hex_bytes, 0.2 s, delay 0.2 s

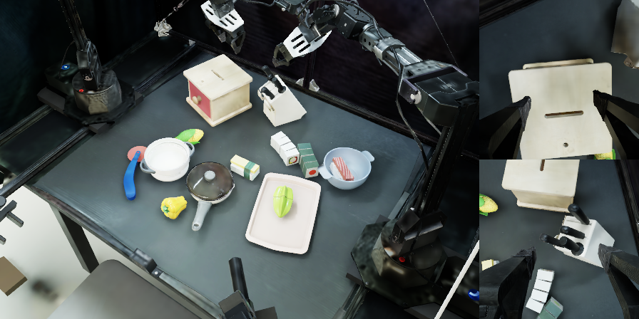R 116 660 934, -48 77 41, 68 3 73, 60. L -22 722 1079, 27 95 17, 57 -1 -82, 60. Camera 915, 0 75 67, 100 -1 0

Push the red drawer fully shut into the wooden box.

8008008008008008000037FB7FD803800800800000
